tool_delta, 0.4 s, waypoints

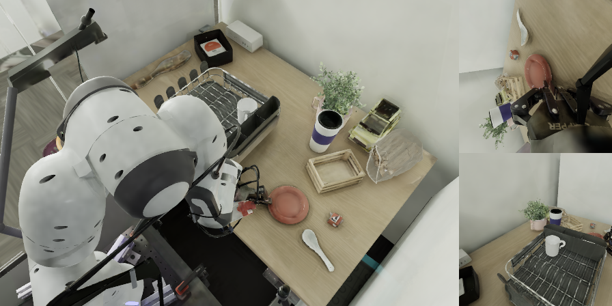R 124 937 391, 78 63 3, -63 78 -3, 16. Camera 1168, 0 85 53, 100 0 0

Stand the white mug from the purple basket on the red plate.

R499494462499500501501
